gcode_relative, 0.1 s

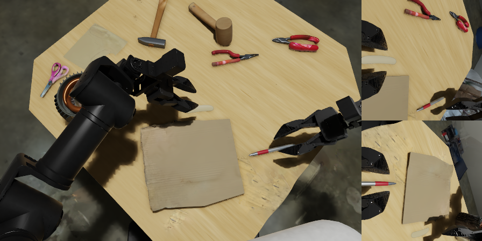R 383 -216 89, -20 75 -63, 97 26 0, 32. L 517 24 91, 10 -70 -71, -99 -14 0, 39. Camera 172 57 845, 34 1 -94, 2 -100 0

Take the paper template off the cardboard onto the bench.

M2
